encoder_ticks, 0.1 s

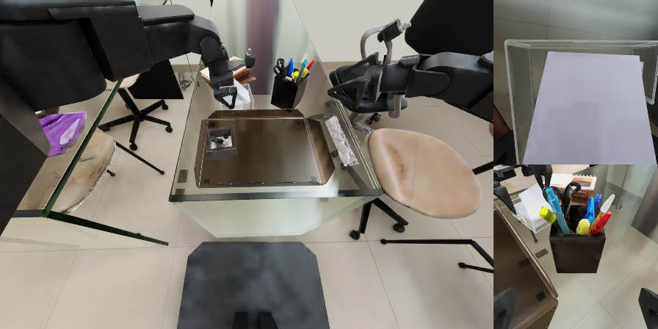R joints -64 60 73 -91 -74 24 19, 625 -220 131, 54 72 -44, 80 -60 0, 99. L joints 83 -15 -100 43 78 -49 -58, 700 83 34, 4 -21 -98, -98 -18 0, 99. Torso joints 140. Base. Camera 222 24 396, 50 0 -86, 0 -100 0
1324,2733,2880,1015,1204,2318,2266,99,2993,1878,913,2542,2938,1489,1393,99,140,0,0,2048

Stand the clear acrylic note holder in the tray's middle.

1324,2733,2880,1015,1204,2318,2266,100,2993,1878,913,2542,2937,1489,1393,96,140,0,0,2048
